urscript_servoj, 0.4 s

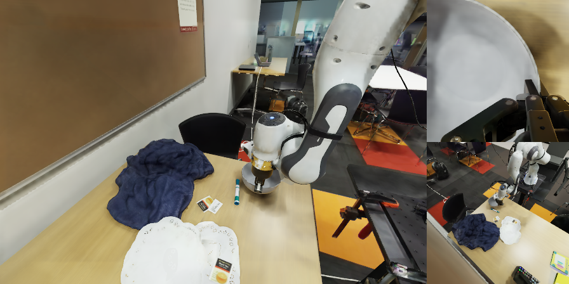R joints -6 48 -9 -124 -15 173 2, 503 -158 53, 0 -16 -99, 0 99 -16, 4. Camera 513 365 604, 27 -79 -55, -95 -32 -1
servoj([-0.1123, 0.8342, -0.1626, -2.1555, -0.2676, 3.0199, 0.0305])
rq_move(244)

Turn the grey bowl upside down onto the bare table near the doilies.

servoj([-0.6316, 0.6145, 0.3112, -2.3039, -0.1058, 2.8370, -0.3030])
rq_move(255)
